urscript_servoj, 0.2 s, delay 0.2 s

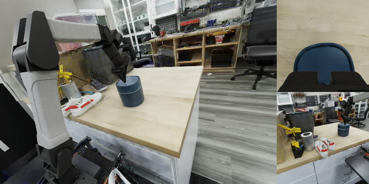R joints 4 109 100 -54 0 0, 426 33 151, 44 3 -90, 7 -100 0, 0. Camera -28 -362 380, 72 51 -47, 47 -86 -22
servoj([0.0737, 1.9108, 1.7397, -0.9464, -0.0048, 0.0040])
rq_move(255)

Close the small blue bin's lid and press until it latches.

servoj([0.0736, 1.7278, 1.7271, -1.0140, 0.0005, 0.0009])
rq_move(82)
